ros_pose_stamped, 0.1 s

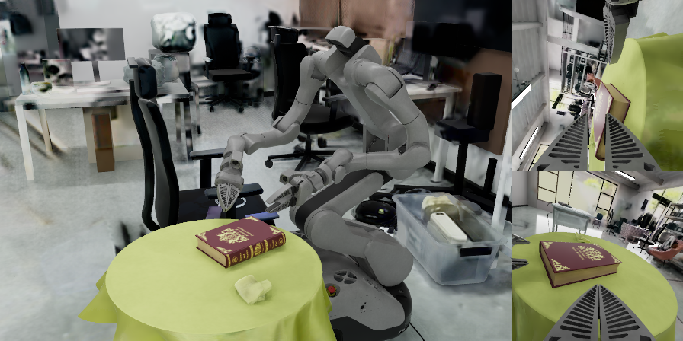R 549 217 57, 37 87 -33, 92 -28 29, 0. L 418 290 75, 89 43 -10, 1 -26 -97, 28. Camera 970 1691 748, -32 -88 -34, -94 34 0
right_pose: {position: {x: 0.5487, y: 0.2165, z: 0.0567}, orientation: {x: -0.604, y: -0.550, z: -0.525, w: 0.239}}
right_gripper: {position: 0.0000}
left_pose: {position: {x: 0.4175, y: 0.2899, z: 0.0751}, orientation: {x: -0.672, y: 0.316, z: -0.421, w: 0.521}}
left_gripper: {position: 0.0282}

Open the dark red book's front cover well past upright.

right_pose: {position: {x: 0.5635, y: 0.2565, z: 0.0468}, orientation: {x: -0.598, y: -0.580, z: -0.502, w: 0.232}}
right_gripper: {position: 0.0005}
left_pose: {position: {x: 0.4268, y: 0.2946, z: 0.0727}, orientation: {x: -0.667, y: 0.318, z: -0.416, w: 0.529}}
left_gripper: {position: 0.0270}
